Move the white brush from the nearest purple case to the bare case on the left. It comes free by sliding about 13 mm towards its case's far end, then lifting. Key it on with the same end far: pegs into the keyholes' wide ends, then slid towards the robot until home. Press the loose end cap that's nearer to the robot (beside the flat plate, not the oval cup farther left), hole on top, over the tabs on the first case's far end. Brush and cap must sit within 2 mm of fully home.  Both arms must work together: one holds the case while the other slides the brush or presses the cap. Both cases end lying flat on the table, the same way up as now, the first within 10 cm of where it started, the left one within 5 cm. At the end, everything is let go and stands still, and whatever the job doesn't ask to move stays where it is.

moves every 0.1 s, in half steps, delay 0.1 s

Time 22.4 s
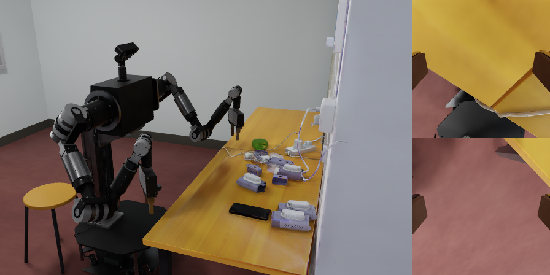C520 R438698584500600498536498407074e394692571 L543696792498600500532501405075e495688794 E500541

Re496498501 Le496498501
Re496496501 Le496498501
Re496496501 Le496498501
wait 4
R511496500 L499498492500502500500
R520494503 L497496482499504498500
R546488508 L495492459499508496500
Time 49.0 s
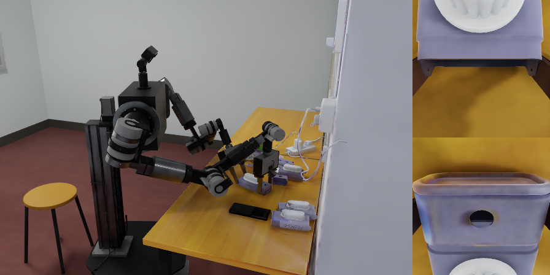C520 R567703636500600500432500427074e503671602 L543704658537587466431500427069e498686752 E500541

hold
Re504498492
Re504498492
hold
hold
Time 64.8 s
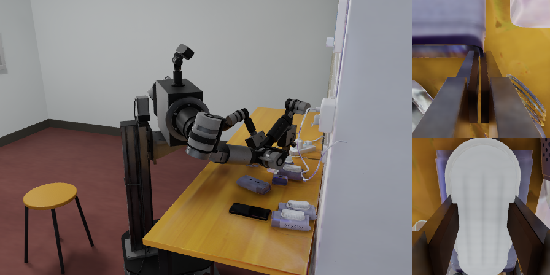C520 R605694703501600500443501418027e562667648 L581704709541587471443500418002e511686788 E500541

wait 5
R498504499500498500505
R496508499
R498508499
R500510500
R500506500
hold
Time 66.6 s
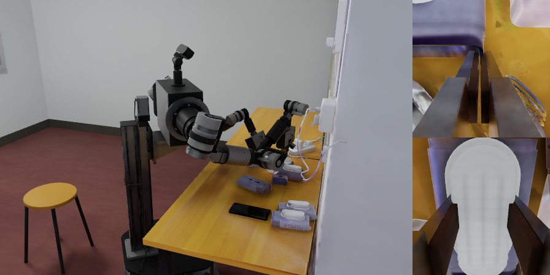C520 R603697704501600500443500418027e561668648 L581704709541587471443500418002e511686788 E500541

R495498503
R494498505
R494500505
hold
R498498501e507496496
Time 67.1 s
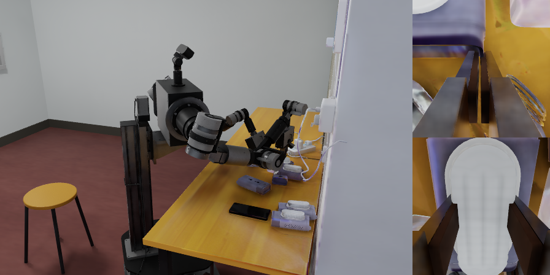C520 R602697705501600500443501418027e561669648 L581704709541587471443500418002e511686788 E500541

R495498503e507496496
R498500501
R497500503
R495498503
R495498503
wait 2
R500500500
R501500498
R502500499
hold
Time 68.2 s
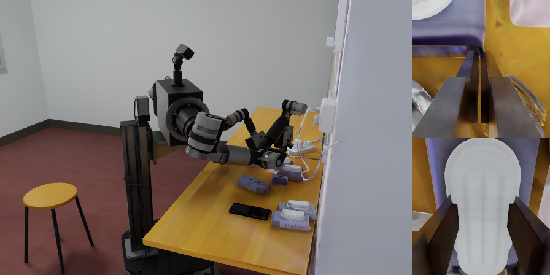C520 R601697705501600500443501418027e561668648 L581704709541587471443500418001e511686788 E500541

hold
hold
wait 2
R501498498499502502522
R503498497499502502522
R502498499500500500507 L495492503500500500514
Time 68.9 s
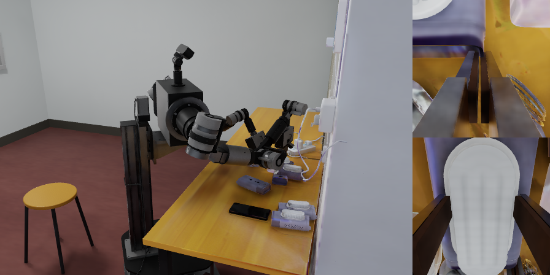C520 R601697705500600500443500418045e562668648 L581704709541587471443500418001e511686788 E500541

L492486506500500500510
R502486499 L489476507
R502472499 L485466510
R511460493 L491456508
R518450489 L501448504
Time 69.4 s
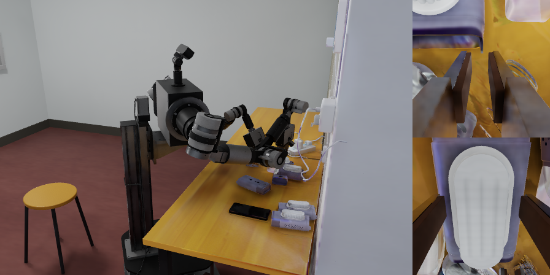C520 R603691704500600500443500418048e563665648 L578697711541587472443500418011e513684788 E500541

R517462491 L506450502
R512476493 L506454500
R505488497 L504466499
L504480499
L502490501e510486509
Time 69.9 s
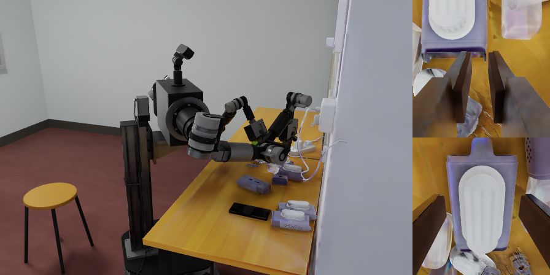C520 R605686703500600500443500418048e565661649 L580687712541587472443500418011e516679787 E500541

Le507490511
hold
hold
hold
hold
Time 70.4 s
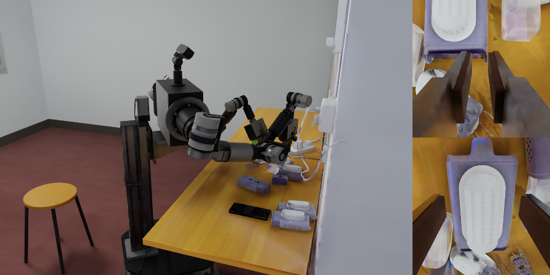C520 R605686703500600500443500418048e565661649 L580687712541587471443500418011e517677788 E500541

hold
hold
hold
hold
hold
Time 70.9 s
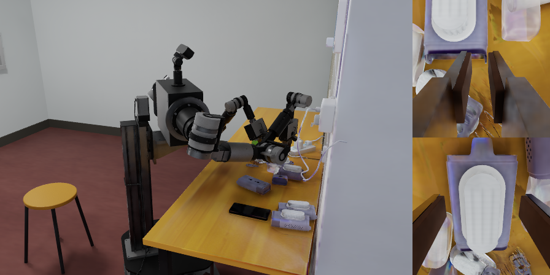C520 R605686703500600500443500418048e565661649 L580687712541587471443500418011e517677788 E500541

hold
hold
hold
hold
hold
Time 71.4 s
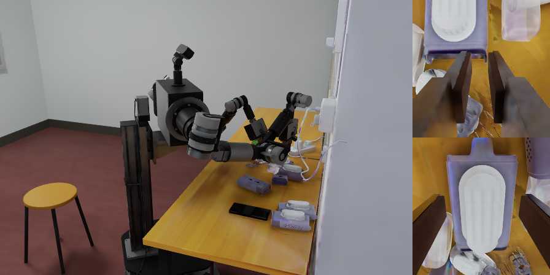C520 R605686703500600500443500418048e565661649 L580687712541587471443500418011e517677788 E500541

done
